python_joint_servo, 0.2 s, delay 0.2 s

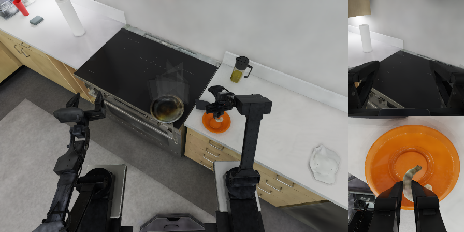R joints 3 35 15 1 38 -7, 404 -267 260, 2 1 -100, 17 -99 0, 12. L joints 1 -54 67 0 -15 -2, 300 307 650, 100 5 1, 5 -100 3, 78. Camera -134 -35 1269, 47 1 -88, 0 -100 -2
right.servo_j([0.050, 0.615, 0.262, 0.018, 0.655, -0.130])
right.gripper.move(0.012)
left.servo_j([0.018, -0.947, 1.173, -0.002, -0.266, -0.030])
left.gripper.move(0.078)

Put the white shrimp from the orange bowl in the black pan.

right.servo_j([0.052, 0.596, 0.266, 0.013, 0.658, -0.124])
right.gripper.move(0.011)
